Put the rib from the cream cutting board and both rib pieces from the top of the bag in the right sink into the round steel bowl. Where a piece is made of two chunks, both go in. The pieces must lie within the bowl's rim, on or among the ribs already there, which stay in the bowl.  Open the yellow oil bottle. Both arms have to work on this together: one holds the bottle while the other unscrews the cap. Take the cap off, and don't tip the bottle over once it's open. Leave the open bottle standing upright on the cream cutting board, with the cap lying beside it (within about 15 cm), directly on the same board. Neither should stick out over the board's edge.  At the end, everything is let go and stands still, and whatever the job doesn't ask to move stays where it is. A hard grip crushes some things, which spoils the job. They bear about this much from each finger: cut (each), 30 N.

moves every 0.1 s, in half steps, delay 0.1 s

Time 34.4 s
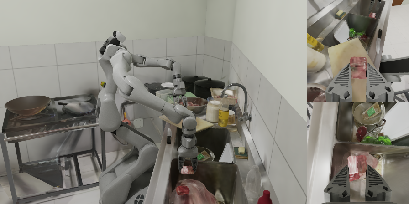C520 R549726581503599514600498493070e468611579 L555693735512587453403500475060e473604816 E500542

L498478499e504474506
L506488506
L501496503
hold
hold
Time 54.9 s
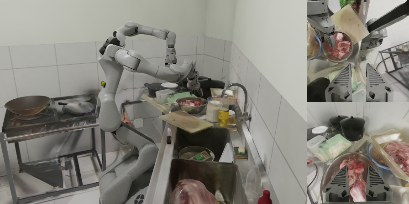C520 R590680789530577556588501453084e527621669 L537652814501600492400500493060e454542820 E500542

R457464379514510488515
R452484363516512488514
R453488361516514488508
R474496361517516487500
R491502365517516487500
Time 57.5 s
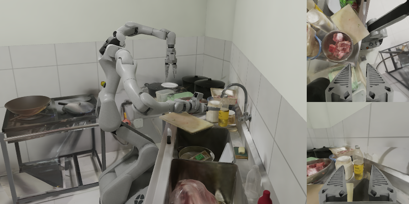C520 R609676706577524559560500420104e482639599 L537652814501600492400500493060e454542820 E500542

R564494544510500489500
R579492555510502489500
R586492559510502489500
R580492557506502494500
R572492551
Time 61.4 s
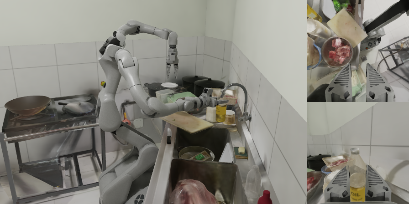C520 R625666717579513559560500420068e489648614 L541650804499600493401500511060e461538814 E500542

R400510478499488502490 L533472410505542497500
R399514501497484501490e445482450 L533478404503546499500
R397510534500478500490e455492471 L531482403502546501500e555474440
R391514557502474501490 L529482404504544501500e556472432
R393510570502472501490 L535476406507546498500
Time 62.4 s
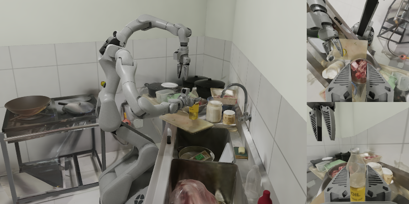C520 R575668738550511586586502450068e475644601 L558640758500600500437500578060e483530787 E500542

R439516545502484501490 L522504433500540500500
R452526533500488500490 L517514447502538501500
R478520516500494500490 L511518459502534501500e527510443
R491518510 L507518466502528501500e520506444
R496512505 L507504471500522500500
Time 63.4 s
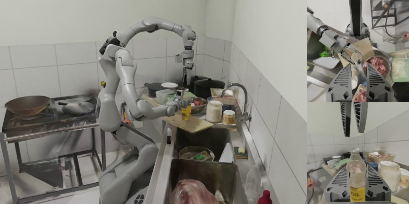C520 R566674744543511590590503457068e473647605 L562643743500600500471500596060e493533769 E500542

R495500503
R495500503
hold
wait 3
L500508500
L500516500
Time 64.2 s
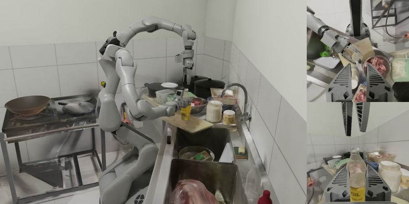C520 R565674745542511590590503457068e473647605 L562643742500600500471500596060e493533769 E500542

L499532502
L499546504e507506479
L499552502e508508475
L501546496
L500540500503500499495
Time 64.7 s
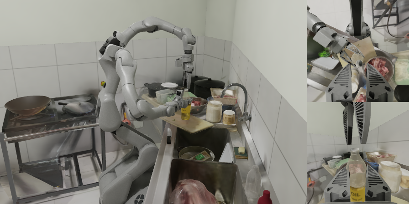C520 R565674745542511590590503457068e473647605 L563652742500600499471501596060e494535766 E500542

L497534503502498501495
L499522504502500501491
L501516504502500501491
L503510503500500500491
L503506503501500498491
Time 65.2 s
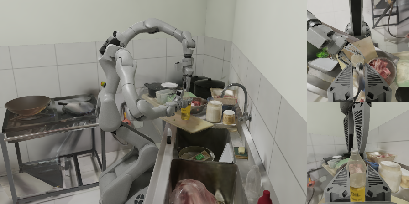C520 R565674745542511590590503458068e473647605 L562657742500600500471500596044e495537766 E500542

L501504504501500498491
L501502504502500501491
L503500503500500500491
L501502498500500500491
L499502497500500500491
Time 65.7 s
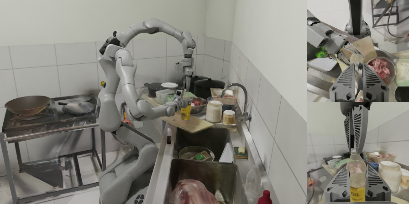C520 R565674745542511590590503457068e473647605 L562658743500600500471500596029e495537766 E500542

L501500498500500500495
L501500498500500500495
L499500497500490500495
L499500497500480500506
L501500498500458500500
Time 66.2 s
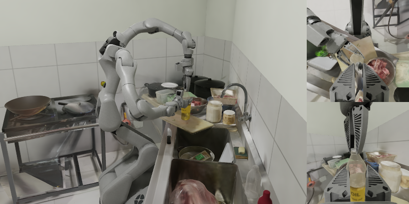C520 R565674745542511590590503457068e473647605 L562658743500600501464499593029e495536766 E500542

L501500498500440500500
L501500498500432500500
L501498498500430500500
L501498498501428498500
L498500499501428498500
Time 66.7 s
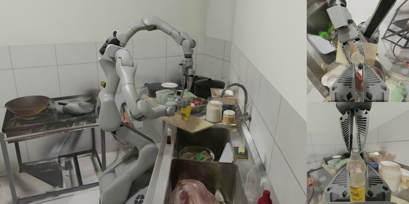C520 R565674745542511590590503457068e473647605 L562658743500600500417500556029e492531764 E500542

L498498499500428500500
L499498497502428501500
L501496498502432501500
L501494498500436500500e501502496
L499496497500452500500e503504503
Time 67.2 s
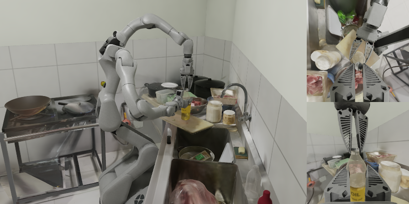C520 R565674745542511590590503457068e473647605 L562657743500600501400500497029e490529760 E500542

L498500499499468502500
L499494497499484502500
L501488498
L499478497
L499470497
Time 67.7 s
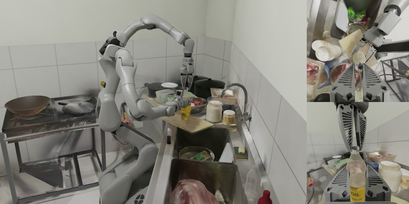C520 R565674745542511590590503457068e473647605 L562655743500600500402500483029e490529760 E500542

L501474498
L501480498
L500488500
L500494500
hold
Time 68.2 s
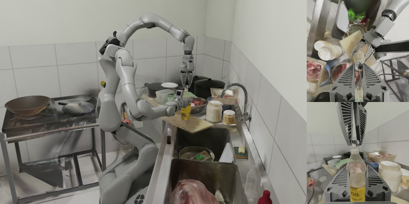C520 R565674745542511590590503458068e473647605 L562651743500600500402500482029e489527759 E500542

hold
hold
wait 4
R500502500 L492496506
R500506500 L482496511
R500504500 L465496524501502498500
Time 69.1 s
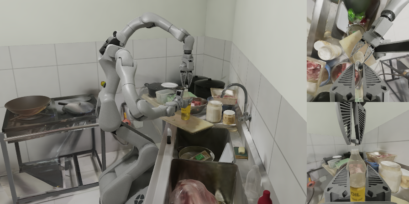C520 R565674745542511590590503458068e473647605 L561650743499600500401500483029e487526762 E500542

R501504498 L450494532500504500500
R501504498500500500523 L438504535497518501500
R500504500500500500523 L436516534498532499500
R500504500500500500531 L438534528498552499500
R500504500498500499518 L445548522498566499500e482506570
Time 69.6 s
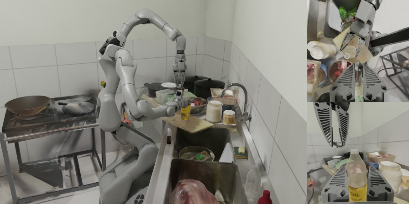C520 R565674745542511590590503458096e473647605 L547654753500600502400500506029e481521772 E500542

R497500491498500499509 L448564512497566501500e498520565
R492500480 L449576507497562503500
R484498459 L460594502497546503500
R476494444 L470606496497534503500
R465494428 L481622494499518504500
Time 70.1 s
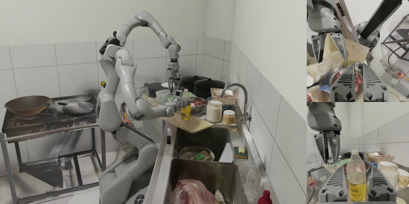C520 R563672739542510590591501458104e471642599 L539673757502600501415501552029e483528782 E500542

R458494417 L487632489498506506500e565588513
R452498413 L493632496e561596513
R452500413e464426442 L492630493
R455502424e462436456 L491612495
R451510436500498506500 L490596497
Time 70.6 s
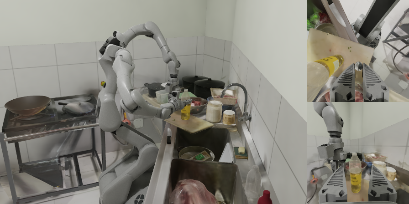C520 R555667718542510590590500457104e465627585 L539703756500600500416500554029e496546783 E500542

R463510452 L492570498
R478510465 L492550498
R488508484e471500499 L494530498e506526506
R494506494e468514507 L496518501e503516509
R497508497 L496508501500500500526
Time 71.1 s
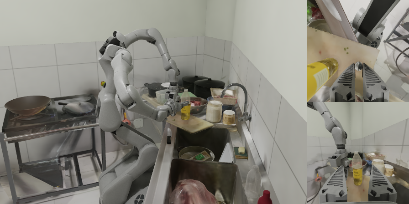C520 R550667711541510591591502458104e460621582 L538713755500600500416500554029e500555782 E500542

R499504497 L496504501500500500526
R499504497 L496504499500500500516
R499504497 L499504497
L497502497
hold
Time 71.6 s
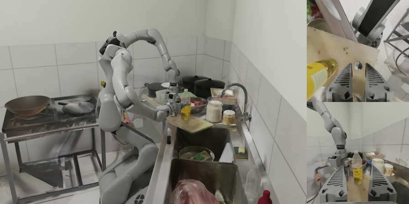C520 R550667711542510590591503458104e458622582 L538714756500600501416500554053e500555782 E500542

hold
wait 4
L500488500
L500476500
L496448505
L491426508
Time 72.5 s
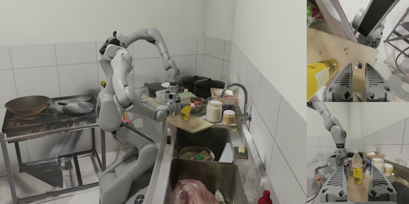C520 R550667711541510590591503458104e458622582 L537709756500600501416499555053e497551784 E500542

L481400513
L470386520
L467390525e426424547
L467400525e423438549
L479430520
